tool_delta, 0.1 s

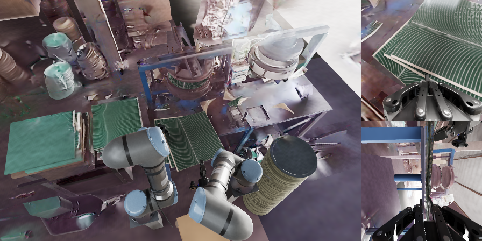R 135 1281 475, -6 0 100, 0 -100 0, 21. L -126 1257 617, 29 91 28, 69 0 -72, 1. Camera 1261, 0 85 53, 100 0 0

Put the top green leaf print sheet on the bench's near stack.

R499509498500500500479 L500500500500500500499
